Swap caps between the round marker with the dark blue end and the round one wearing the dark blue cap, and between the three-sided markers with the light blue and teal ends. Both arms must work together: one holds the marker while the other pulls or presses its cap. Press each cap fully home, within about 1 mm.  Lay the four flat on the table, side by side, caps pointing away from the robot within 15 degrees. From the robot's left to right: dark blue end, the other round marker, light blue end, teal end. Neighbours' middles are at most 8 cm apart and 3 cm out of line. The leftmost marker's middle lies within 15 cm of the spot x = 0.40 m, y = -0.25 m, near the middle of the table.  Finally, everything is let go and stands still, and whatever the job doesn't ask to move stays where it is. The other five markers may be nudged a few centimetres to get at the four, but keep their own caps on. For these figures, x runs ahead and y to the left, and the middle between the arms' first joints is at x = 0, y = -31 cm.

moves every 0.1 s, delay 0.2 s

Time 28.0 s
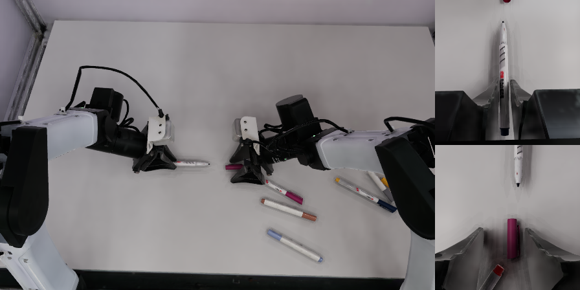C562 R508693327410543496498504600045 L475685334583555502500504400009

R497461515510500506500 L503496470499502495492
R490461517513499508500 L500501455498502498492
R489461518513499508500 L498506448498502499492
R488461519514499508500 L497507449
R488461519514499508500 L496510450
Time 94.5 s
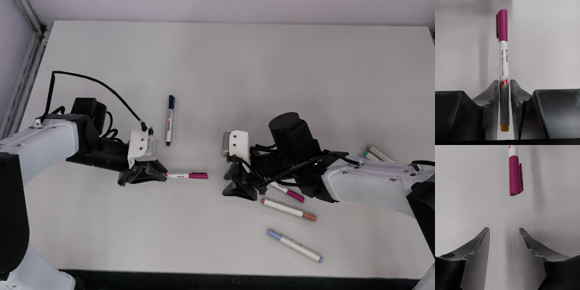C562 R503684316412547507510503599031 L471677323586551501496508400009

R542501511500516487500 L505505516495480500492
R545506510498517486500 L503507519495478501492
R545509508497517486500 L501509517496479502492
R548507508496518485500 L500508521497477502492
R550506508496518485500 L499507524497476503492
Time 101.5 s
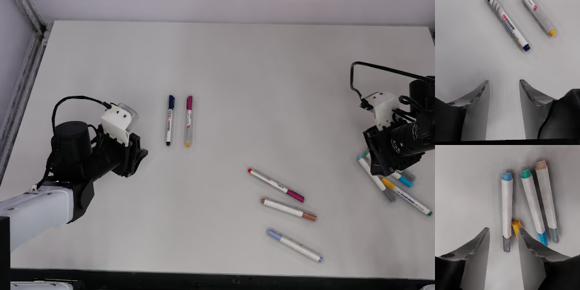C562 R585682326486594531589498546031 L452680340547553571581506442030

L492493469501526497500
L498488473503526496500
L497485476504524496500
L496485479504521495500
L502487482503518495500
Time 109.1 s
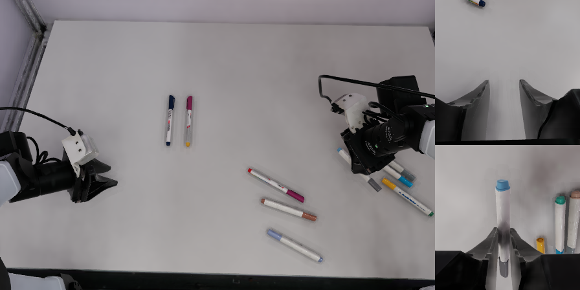C562 R571682325481594529580498559011 L441678324575550543547504412030

R458503503500489499490
R458503502499489499490
R459503503500489499490
R459503503500489499490
R459504501499488498490
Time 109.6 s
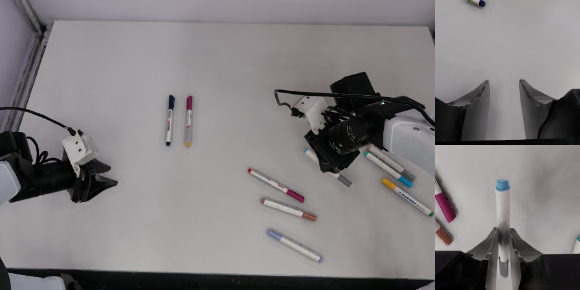C562 R554682327475594525569499572011 L441678324575550543547504412030

R460504501499488498490
R459504501499488498490
R460505500498488498490
R461505499498488498490
R460505499499487498490
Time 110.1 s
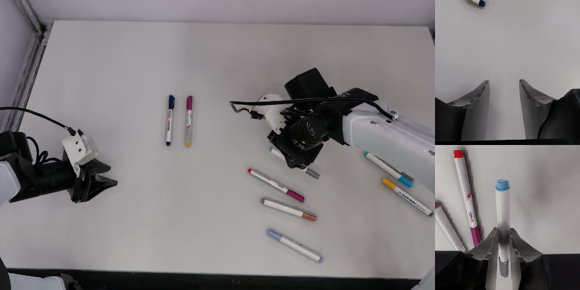C562 R536682328471593522556498583011 L441678324575550543547504412030

R460506498499486497490
R462505498499486497490
R461505499499486497490
R462506499499485497490
R463506498498485497490
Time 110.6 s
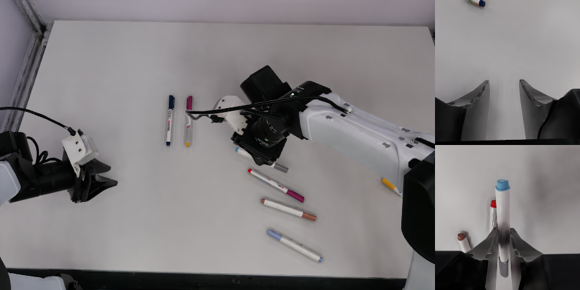C562 R519682330468593517542498591011 L441678324575550543547504412030

R461507497498485497490
R461507496498484497490
R462507495497484497490
R462508494497484497490
R461509493496484497490
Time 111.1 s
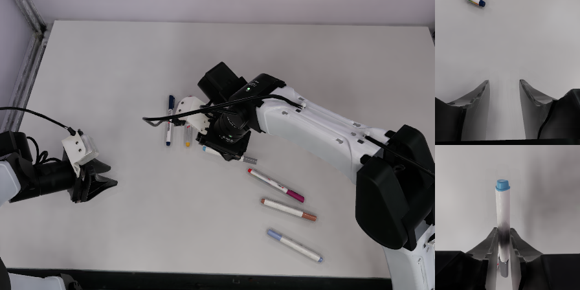C562 R500682333465593513524495597011 L441678324575550543547504412030

R468510492496485497490
R474516491496486496490
R482521489495488496490
R491524491496491496490
R498526491496494497490
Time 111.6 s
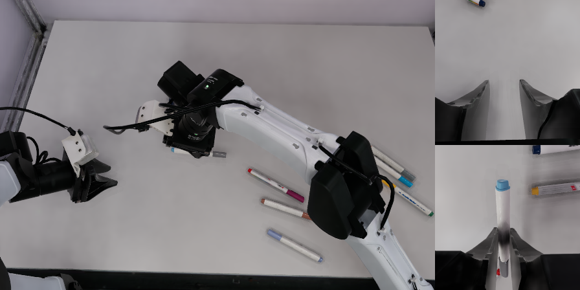C562 R486683334464593509511495599011 L441678324575550543547504412030

R503519492496496497490
R503514494497497498490
R501510496498497499490
R501510496498497499490
R501515496498497499490
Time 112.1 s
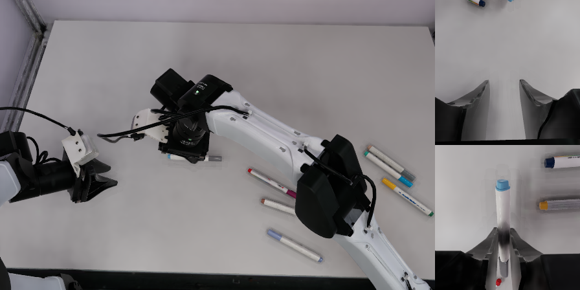C562 R484687333466594506507496600011 L441678324575550543547504412030

R501520496498497499490
R501523496498497499490
R500522496498498500490
R499516498
R498512498
R498508499499498501522
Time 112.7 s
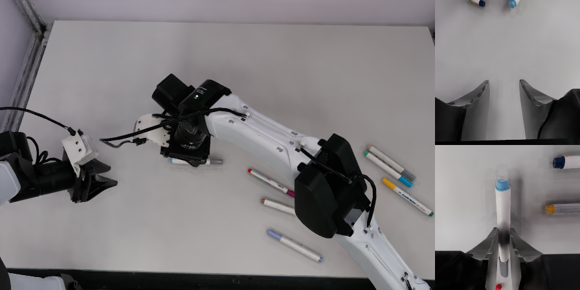C562 R485691332467594504505497600011 L441678324575550543547504412030

R499507498499498500522
R500507498499498500519
R500507498
R500507498
R500506498
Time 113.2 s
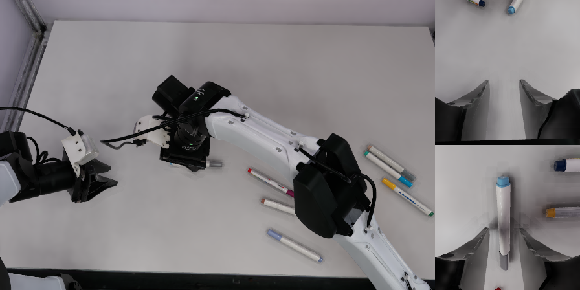C562 R484692332466594504505497600031 L441678324575550543547504412030

R500505498
R501504499
R501502499
R500494500
R500486500
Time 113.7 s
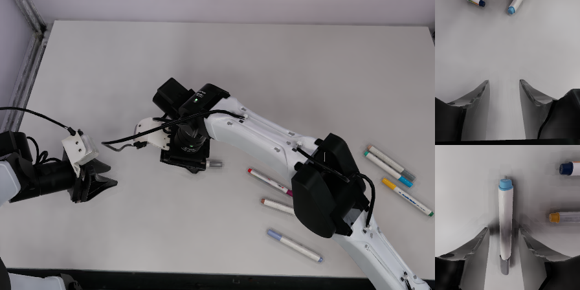C562 R484694332466594503504498600031 L441678324575550543547504412030

R500480500
R500476500500501502500
R504478500500501508500
R508480499500501513500
R512479500500500520500 L510501503500504500500
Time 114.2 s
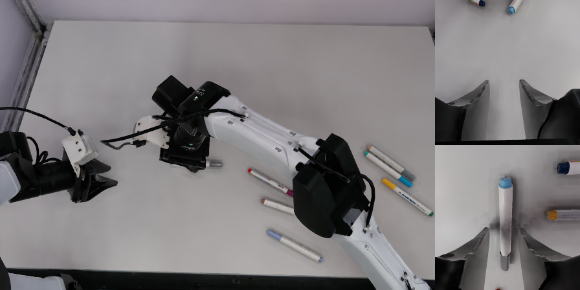C562 R484692332466594503503498600031 L441678324575550543547504412030

R500500500500500500500 L500500500500500500500
R500500500 L500500500
R495502503500500494500 L497500499
R502506496499500495500
R508499495499501495500
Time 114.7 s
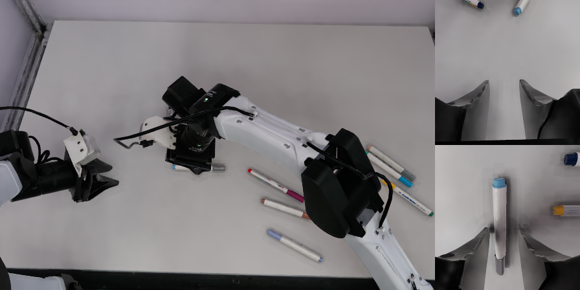C562 R485694331461592501502500600031 L442678324576550542546505411030

R508499495499501495500
R508484495499501495500
R507470495499501495500
R506455496499501495500
R503461499500501497500
R506475498500502496500
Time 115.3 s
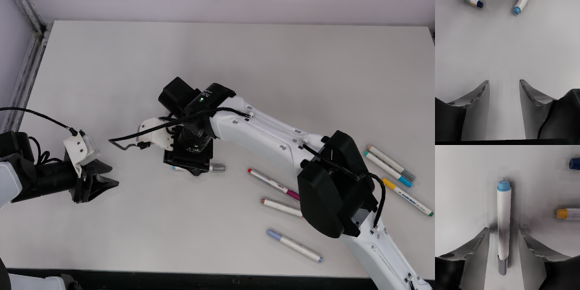C562 R485689330462593500502501600031 L442678323575550542547504412030

R511494495498502494500
R511500495498502494500
R512502499500502502500 L508502503500504500500
R514503502502503509500 L516502506500507499500
R516503503503504515500 L529504510500512499500
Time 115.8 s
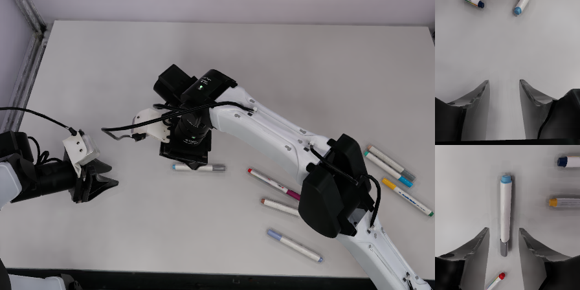C562 R485685330463593499501502600031 L442678323575550543547504412030

R507486512507504524500 L540506514499515499500
R499482517507504522500 L531505514500512499500
R494479518507503525500 L531502518501512500500
R491474517507502528500 L532501521502512500500
R493472512507501527500 L530501520502511500500
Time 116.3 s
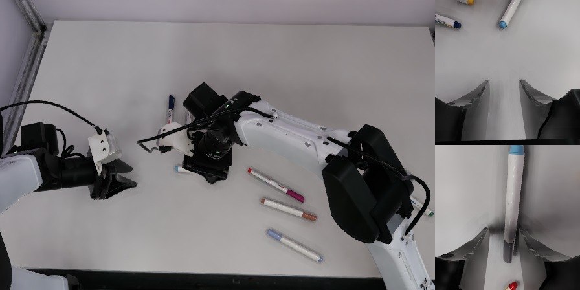C562 R494694326457590497505506600031 L453681324581550530534502406030

R497473512506501527500 L536504519502514500500
R498473512506501528500 L536504519501513500500
R497473511506500526500 L533504519501512501500
R499474511505501525500 L533503517501512501500
R499474511505501523500 L527503515501510501500
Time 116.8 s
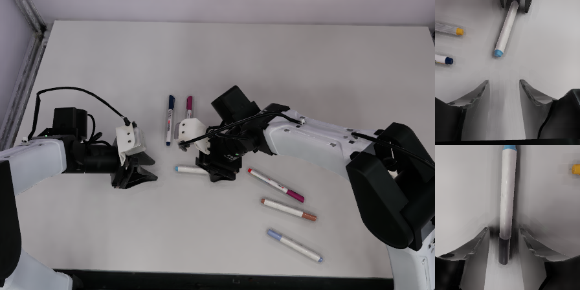C562 R496694327436577500505504600031 L465682329585550517518503402030

R499475510505501522500 L524504514501509501500
R499475510505501519500 L522505511500508501500
R498476509504501515500 L516505508500506501500
R499476509504501513500 L514504507500506501500
R499476508504501512500 L513503507500505501500
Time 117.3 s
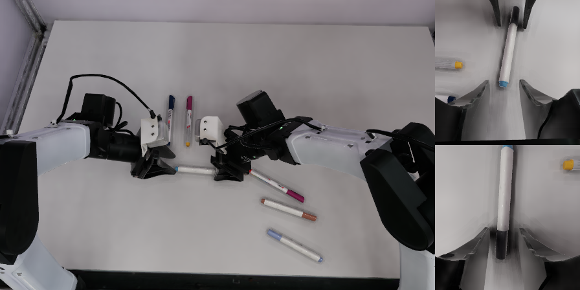C562 R497693327422562501505504600031 L475683332587549507506504400030

R500477508504501512500 L513504507500505501500
R501477507504502511500 L514504505500506501500
R502477507504502511500 L513505505500506501500
R502477507504502511500 L513504505500506501500
R501477507503501509500 L510504504501505500500
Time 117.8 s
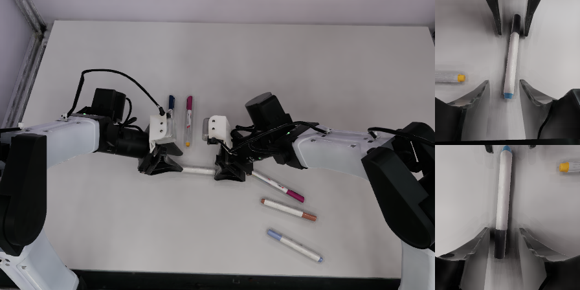C562 R498693328417555502505504600031 L479683334587549504502504400030

R500477507503501508500 L508504503501504500500
R499477507503501506500 L506503503501503500500
R498477506503501506500 L505503503
R498478505503501506500 L505503502
R498479505503500505500 L505503502
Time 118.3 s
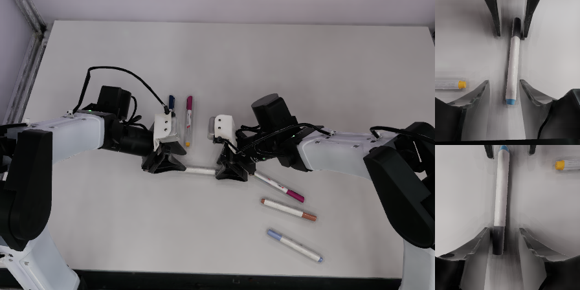C562 R498693328415552503506504600031 L480683334587550502500504400030

R499484504503500504500 L505503502
R499491503 L504501501
hold
R500503500
R500504500
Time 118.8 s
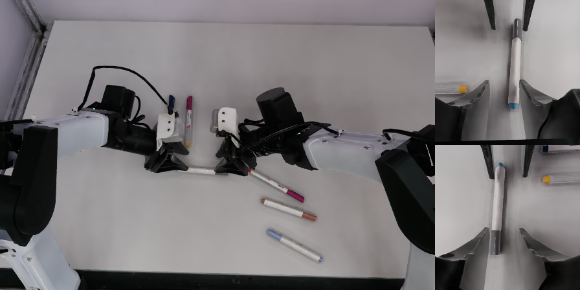C562 R498687330412547505506501600031 L482685335587550500498504400030

R500503500
R500503500
R500503500
R500503500
R500503500
R500503500
R500503500
R504507496500502500500 L509500493500505500500
R506511493500504501500 L516502487500510500500
R507511492500504502500 L516502487500510500500
R506512494501505502500 L510504489499507500500
R503507500504505503500 L502504493498503500500
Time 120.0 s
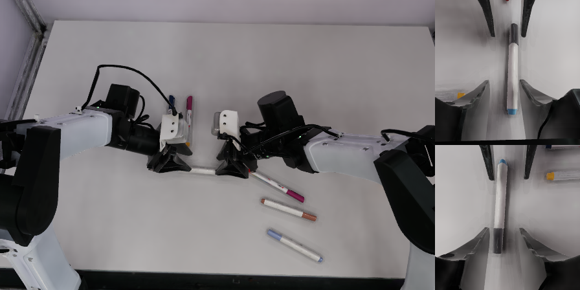C562 R499689328412547505507503600031 L484684334587550496492505400030

R501504502505504503500 L499502496
R501505503504503502500 L500506498
R499505505503503501500 L500509498
R500506504503502501500 L500511498
R501509502 L500511499
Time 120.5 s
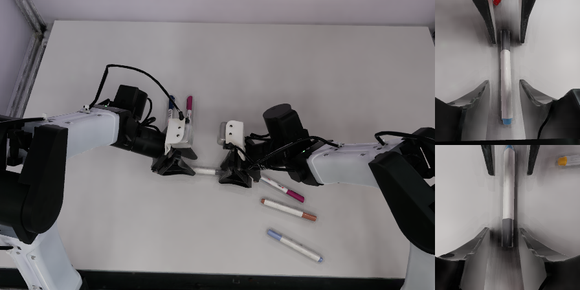C562 R500692326411545507509502600031 L486685332586551492488504401030

R502512501 L500511499
R502514500 L500511499
R503514500499502498500 L500511498
R503513499499502498500 L499511497
R503511499499502498492 L499509496500500499494
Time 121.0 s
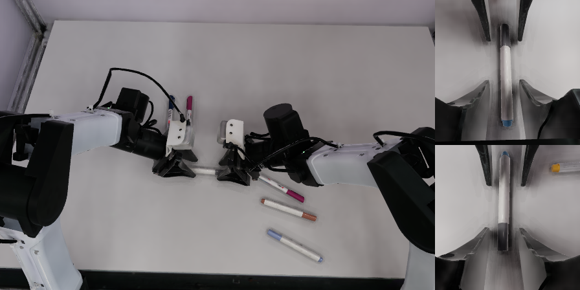C562 R499692327410543509510500600031 L486688332586551491488503401030

R503511499499502498492 L499508495500500499494
R503511499499502498494 L499506494
R503510499 L499506494
R502507500 L499506494
R502506499 L499505494
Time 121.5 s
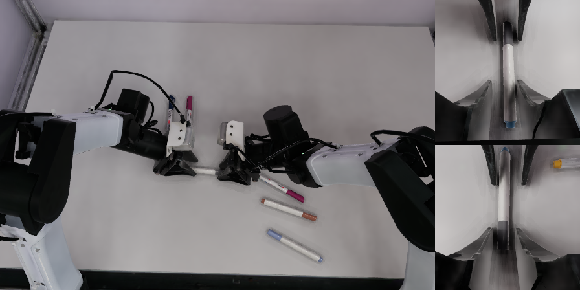C562 R500693327410543510510500599024 L486689333586551492488505401024

R502506499499501498494 L499505494498500499494
R502506498499501498494 L499503496499500500494
R502506498498500498495 L499503497498500500495
R502505497 L499502498
R503505497 L498502498
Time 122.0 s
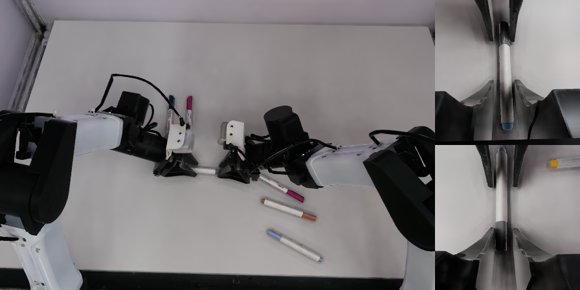C562 R500693328410543511511499599018 L486690332587549492488506401019

R502505497 L498502498
R502505497498500498481 L499502498499500501482
R502505497498500498481 L499502498499500501482
R502505497498500498489 L499502498499500501489
R502505497498500498489 L498502499499499501489
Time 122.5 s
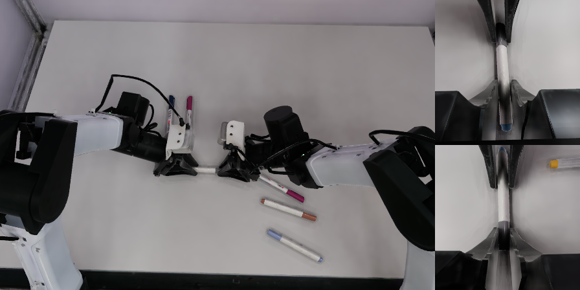C562 R500693328410543511511499599011 L487690332587549492487506401012

R502505497498500498489 L499502498499500501489
R502504497 L499502498
R502504497 L499502498
R502504498 L499502498
R502503498 L499502498
R502503498 L499502498
R502503498 L499502498
R502503498 L499502499
R502503498 L499502499
R502503498 L499502499
R502503498 L499502499
R502503498 L499502499
R502503498 L499502499
R501503498 L499502499
R504504498499501499490 L497502499498498501490
R507504498499503499490 L494502499498497501490
R509504498499504499490 L492502499498496501490
R511505496498505499490 L490502499499495501490
R513505497498505498490 L489502499499494501490
R515505497498506498490 L487503499498494502490
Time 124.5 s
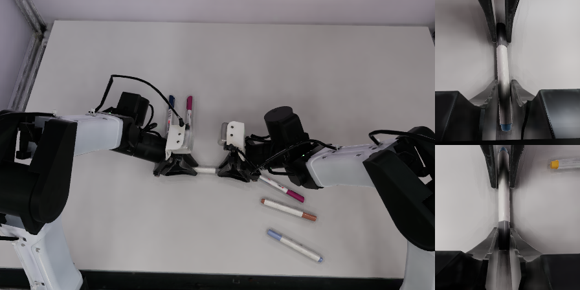C562 R500693327410542511511498599011 L486690332587548492487506401012

R517506498497507497490 L485503500498493504490
R518506498497508497490 L484503500498492505490
R519506499496508496490 L482503501498492505490
R520506501497509496490 L481504503498491506490
R521507502497509496490 L480504505498491506490
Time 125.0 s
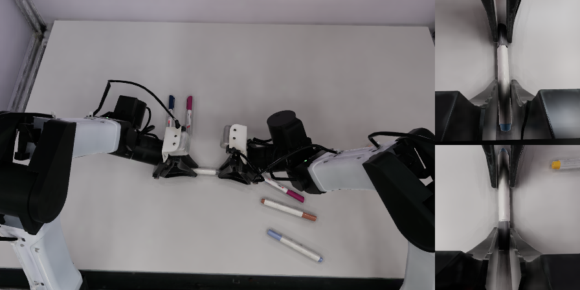C562 R500693326409540512512497599011 L486690330589545493488507401012

R522507503497509496490 L479504506499491507490
R522507504497509495490 L478504507499491507490
R523507505496509495490 L477504508499491508490
R522506505496506495490 L478503508500495508490
R519505504497501495490 L486502507502501508490
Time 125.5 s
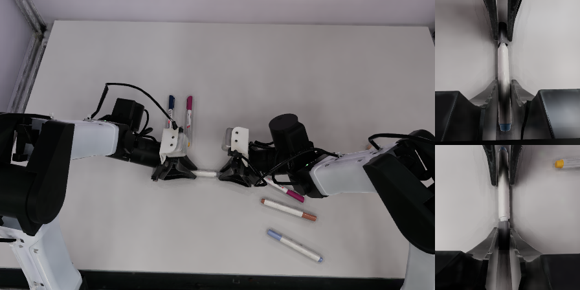C562 R501693325409539513513497599011 L485690330590543493491504401012

R515502503498498495490 L489500507503504508490
R514500502498497495490 L492498508504506506490
R513500502498498496490 L493498509506504505490
R511500502499500497490 L494499509507502504490
R510500502 L495499510507501504490
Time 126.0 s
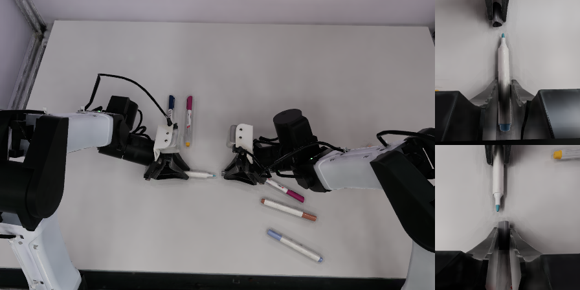C562 R503693326409541510510499599011 L482690329588546489489499401012

R509500502500502498490 L496499512508500503490
R509500502499503498490 L496498513507500503490
R508500502499503498490 L496498513507499503490
R508500502499503498490 L496498513507499503490
R506500502500502498490 L497498513507499502490
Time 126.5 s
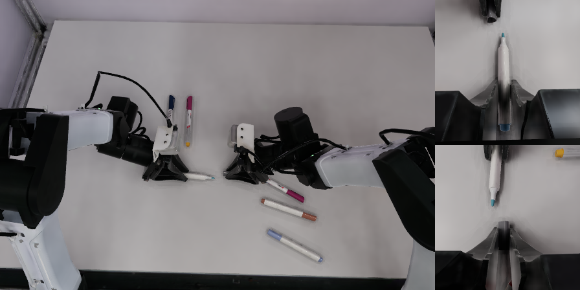C562 R504693326409542508508500600011 L481690328587547487487498401011

R504500501 L497498513507499502490
R503500501 L498498512507499502490
R502500501 L498498511506499502490
L499498508505500501490
L500498506503500500490
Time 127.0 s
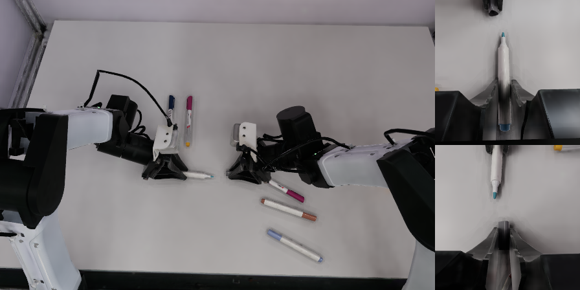C562 R506693326410543508510501600011 L481690329587548489487500401011

L500498503
L501498500
L502497498
L502497497
L502498497
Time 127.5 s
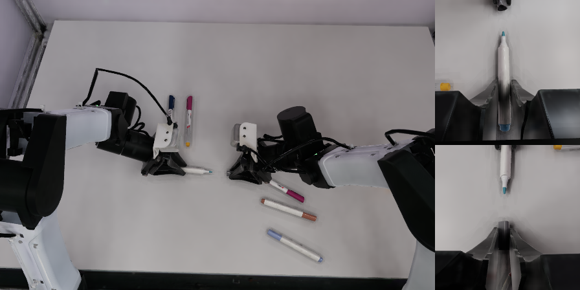C562 R506693326410543509510500600011 L480690332586550491487504401011

L501498498
L502498498
L502498499
L502498499
L502498499
R500484500 L501481499
R500466500 L500463500
R500467500 L500463500
R495469501501498503490 L502467500
R488469505505496507490 L503481496498500497490
R484469507506495510490 L503491493496500497490
R484469507507495510490 L503493494497500497490
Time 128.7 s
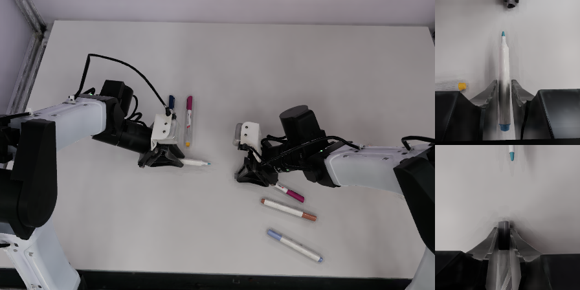C562 R511693324416553511516505599011 L479683334585552493487507401011

R483469507507495510490 L504492495497500496490
R477473514507492510490 L502493482498499496490
R470477520506490510490 L501493470498498496490
R470486519505490509490 L499495457499496497490
R477505509502490507490 L499495455500495497490
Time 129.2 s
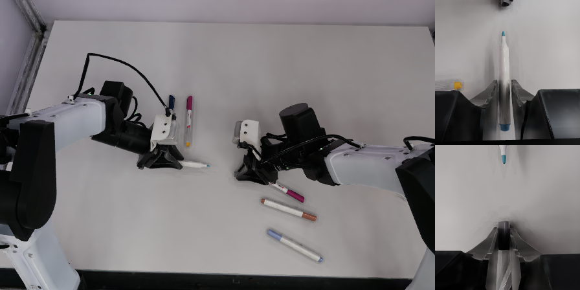C562 R509690326415551512515503599011 L479682331584553491487505401011

R486521497498491504490 L499497459501495497490
R489521494498492504490 L499502461501495498490
R488513497500493505490 L499506460500495498490
R488504499502493506490 L500507468499495498490
R487501500503494507490 L500512478499496499490
